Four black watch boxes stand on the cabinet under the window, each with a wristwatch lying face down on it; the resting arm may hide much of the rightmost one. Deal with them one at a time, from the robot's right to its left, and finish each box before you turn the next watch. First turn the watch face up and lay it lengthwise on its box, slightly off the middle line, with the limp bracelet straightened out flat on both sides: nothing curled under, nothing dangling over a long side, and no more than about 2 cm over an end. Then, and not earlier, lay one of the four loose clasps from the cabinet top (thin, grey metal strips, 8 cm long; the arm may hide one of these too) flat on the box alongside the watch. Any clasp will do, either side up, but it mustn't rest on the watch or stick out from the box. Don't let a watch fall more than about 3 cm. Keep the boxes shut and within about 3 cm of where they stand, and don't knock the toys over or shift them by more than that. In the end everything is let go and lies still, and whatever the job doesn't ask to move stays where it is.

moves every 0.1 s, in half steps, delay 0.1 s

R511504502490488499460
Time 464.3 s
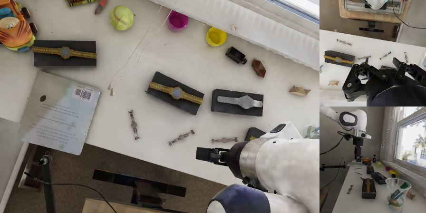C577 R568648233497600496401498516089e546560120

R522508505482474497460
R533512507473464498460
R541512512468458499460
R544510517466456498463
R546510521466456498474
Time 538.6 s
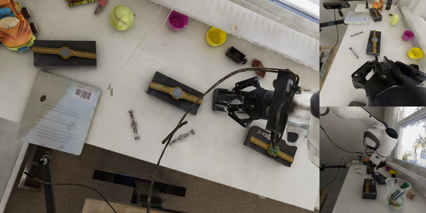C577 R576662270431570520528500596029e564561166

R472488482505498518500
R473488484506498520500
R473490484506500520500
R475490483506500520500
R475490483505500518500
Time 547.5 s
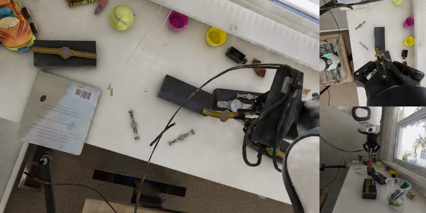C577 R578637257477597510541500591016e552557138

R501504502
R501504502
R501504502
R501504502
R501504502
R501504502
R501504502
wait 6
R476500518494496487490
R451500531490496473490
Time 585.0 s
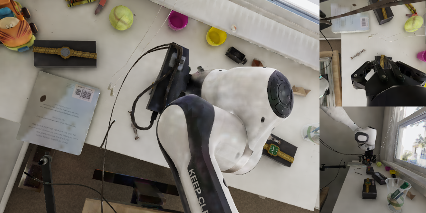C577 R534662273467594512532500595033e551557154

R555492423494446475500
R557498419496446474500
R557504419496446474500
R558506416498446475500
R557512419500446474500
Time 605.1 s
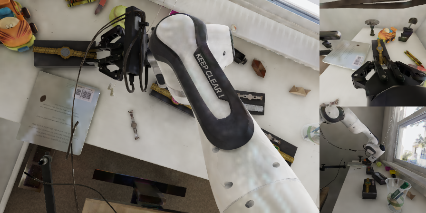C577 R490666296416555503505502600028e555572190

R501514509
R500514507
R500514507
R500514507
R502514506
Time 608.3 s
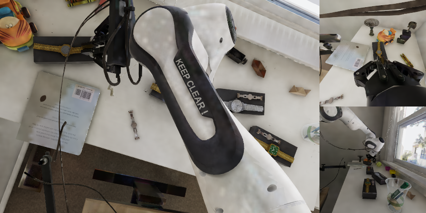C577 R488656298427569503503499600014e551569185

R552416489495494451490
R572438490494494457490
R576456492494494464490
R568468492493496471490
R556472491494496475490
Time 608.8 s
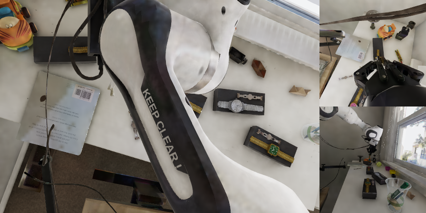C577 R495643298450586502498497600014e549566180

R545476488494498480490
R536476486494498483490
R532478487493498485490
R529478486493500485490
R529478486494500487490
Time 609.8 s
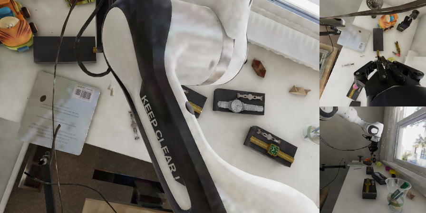C577 R505639299463593501495497600014e549566180

R512486485494500494490
R512486485494500494490
R512486485492500495490
R510486489
R507490493
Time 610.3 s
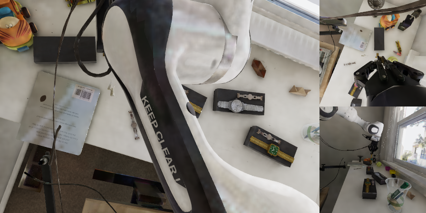C577 R506639298465594499495499600014e549566180

R502496496
hold
hold
hold
hold
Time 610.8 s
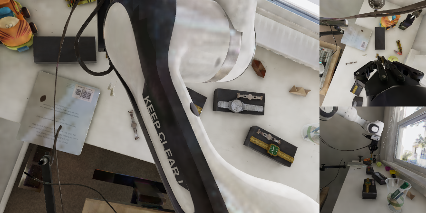C577 R506637297466594498495501600014e549566180

hold
hold
hold
hold
R471502502502500489490
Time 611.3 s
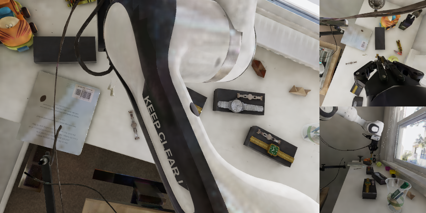C577 R506637297466594498495501600014e549566180

R442502506502500477490
R432500508503500475490
R411498513503498472490
R409498520503498467490
R427502523502498473490
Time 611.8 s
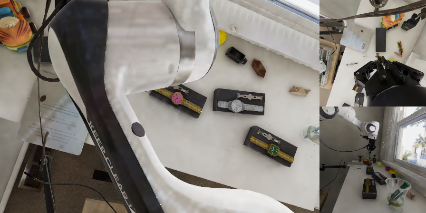C577 R497637296480598499494500600014e545566181

R437494523501500471490
R446488523501500468490
R449486520501500464490
R441486519502500461490
R431504518502500461490
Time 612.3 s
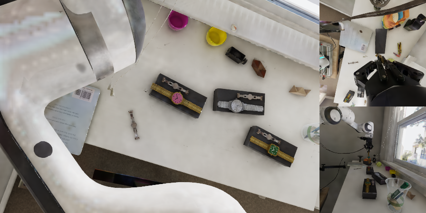C577 R487635296503600500493500600014e537571187

R427522520503500460490
R428552522501500468490
R430574520501502478490
R449566520500502488490
R455570519499500491490
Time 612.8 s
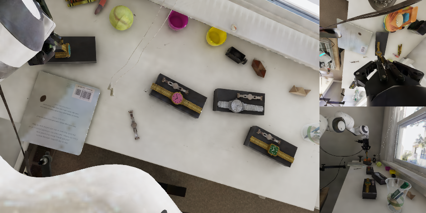C577 R475640295526597502494500600014e524581194

R456568516499500491490
R460556511500500493490
R456558509500498493490
R459554507500498493490
R461554506
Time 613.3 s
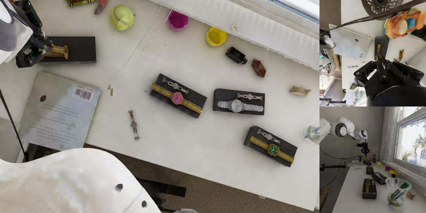C577 R469650296531595502494499600014e518588198

R464564506
R474564507496498498490
R479564508
R482560509
R484560508496500498490
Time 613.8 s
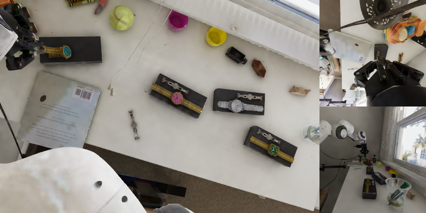C577 R464653296533594503494498600013e515592199

R481556507
R479550508
R478536509
R479524511
R481516512
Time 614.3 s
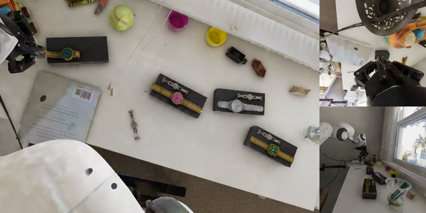C577 R463661295535594501495501600013e513595201

R484512512
R486510511
R488512510
R489512509
R491510508
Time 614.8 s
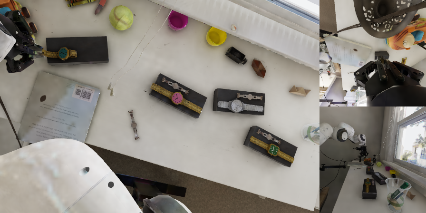C577 R462661296535594501495500600013e512596201

R494506506
R498500504
hold
hold
hold
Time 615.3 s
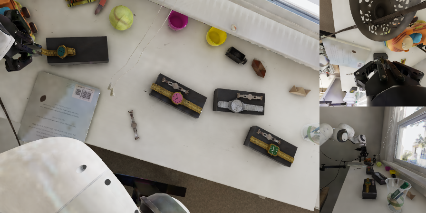C577 R461663297535594502495499600013e512598201

hold
hold
hold
hold
hold
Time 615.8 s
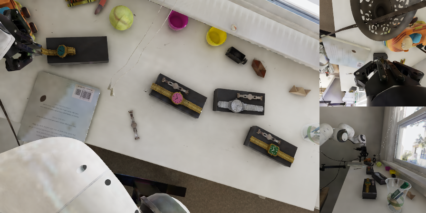C577 R461663297534594503494500600013e512598201

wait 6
R496508498
R493516497
R489520498
R487524499
R488520500502500499520
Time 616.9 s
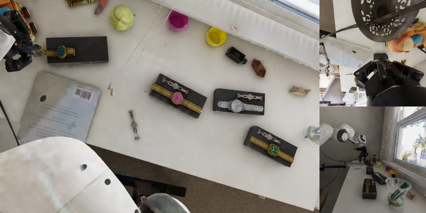C577 R461663297534594502494500600013e512598201

R490518499502500499519
R490518499502500499520
R493516500502500499510
R494512502
R494510502
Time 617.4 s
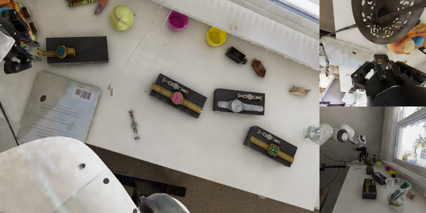C577 R460665297534594502493500600033e511598201

R494508502
R496506500
R498502501
hold
R502498503
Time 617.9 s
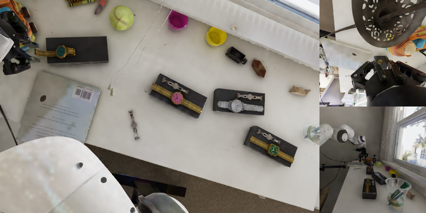C577 R459666296534594502493500600033e511598201

R507468500500494500500
R511438498499484503500
R526426486499468506500
R542422473498456508500
R564442452495448508500
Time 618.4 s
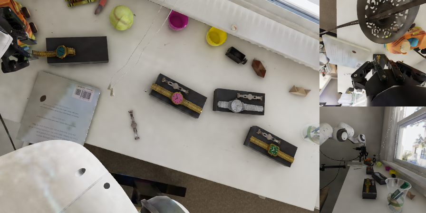C577 R459662297532595504489499599033e512596200

R582462432493444507500
R591480416493442507500
R596492404491442508500
R598498398491442508500
R597498396491442508500
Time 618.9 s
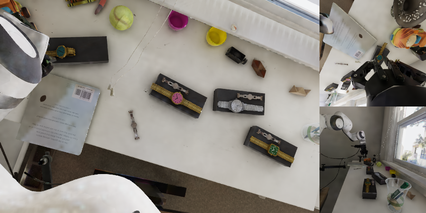C577 R470655293523596513456498590033e527576188

R596496397491442508500
R592494399491442508500
R589494401493442507500
R587494405493442507500
R586494408492440505500
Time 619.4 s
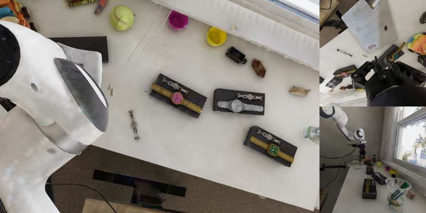C577 R486655280514598514430500571033e539563171

R585494411492440505500
R584492416492442505500
R582492417494442506500
R581492418494442506500
R579492419493440504500
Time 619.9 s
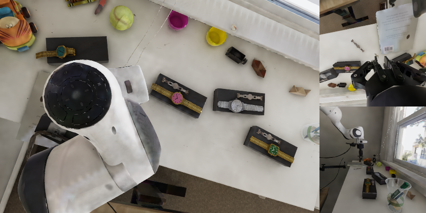C577 R501655268506599510411501545033e545558156

R577494423493440504500
R572498426493442504500
R563512432492442503500
R555522437492442503500
R538544448489440502500
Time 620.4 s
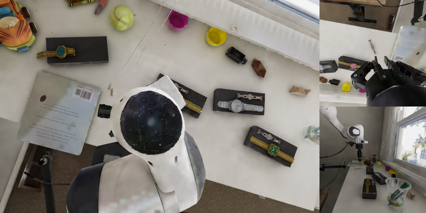C577 R516657257501600506401501514033e550556144

R524556459489442502500
R509546473494456502500
R499546484497466502500
R494542490497472502500
R493540493497476502500
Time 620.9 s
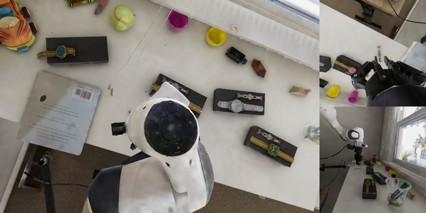C577 R521666251501600501401501488033e551556143

R492536495497478502500
R492528498498482501500
R493522500499486503500
R491518501501488502500
R493518500501490502500
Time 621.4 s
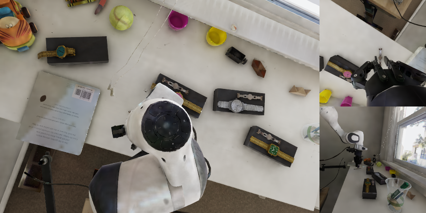C577 R522672251501600499402501481033e550557146

R492514498501492502500
R492514498501492502500
R493514500501492502500
R493510500499492503500
R493506500499492503500
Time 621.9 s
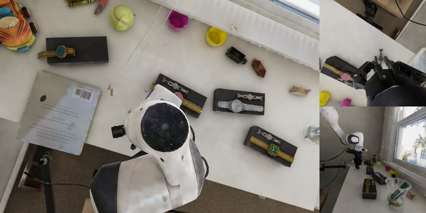C577 R522675251501600500402500481033e550557147

R493502500499492503500
R491500501501492502500
R490498499501492502500
R490498499501492502500
R492498498500494500500
